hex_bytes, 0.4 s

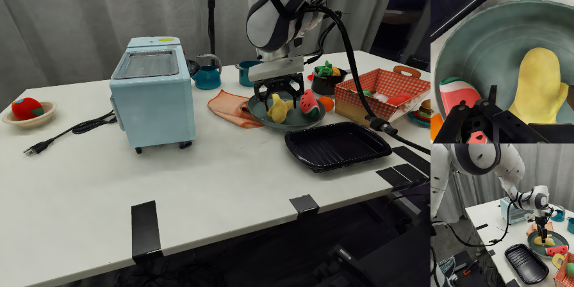R 203 336 607, 27 96 -3, -92 26 28, 81. Camera 377, -2 61 79, 100 3 0

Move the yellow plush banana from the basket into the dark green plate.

7F379D49C800800800189
